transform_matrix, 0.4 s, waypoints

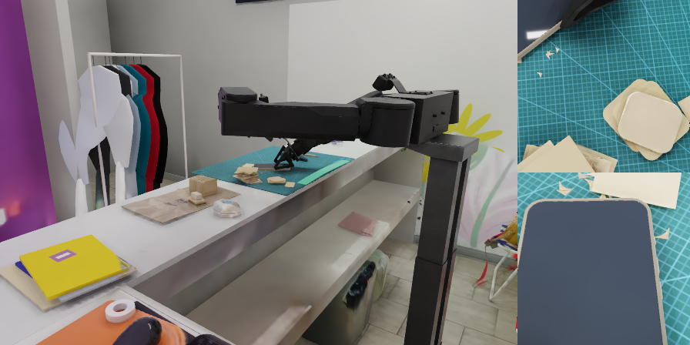R 563 -72 22, 61 50 -61, 64 -77 0, 98. L 496 115 173, 1 -59 -81, -100 -1 -1, 99. Camera -391 1124 441, 63 -72 -29, -75 -66 0
right matrix: 0.468 0.636 0.614 0.563 0.389 -0.772 0.503 -0.072 0.793 0.004 -0.609 0.022; gripper: 0.098
left matrix: 0.003 -1.000 0.009 0.496 -0.810 -0.007 -0.586 0.115 0.587 -0.006 -0.810 0.173; gripper: 0.099

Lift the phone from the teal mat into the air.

right matrix: 0.476 0.640 0.604 0.560 0.393 -0.768 0.505 -0.068 0.787 -0.003 -0.617 0.013; gripper: 0.100
left matrix: 0.006 -1.000 0.010 0.496 -0.810 -0.011 -0.586 0.115 0.586 -0.005 -0.810 0.173; gripper: 0.100
